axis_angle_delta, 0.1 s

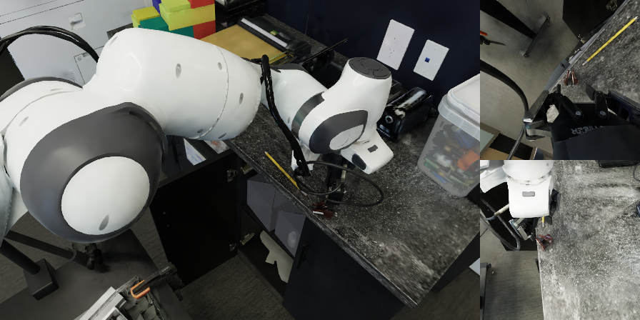R 732 30 92, 0 0 -100, 73 68 0, 65. Camera 275 -223 763, 39 52 -76, 80 -60 0

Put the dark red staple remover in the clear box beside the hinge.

position: 0.0 0.1 -0.2; rotation: -0.22 -0.06 0.97 0.2; gripper: 6.5
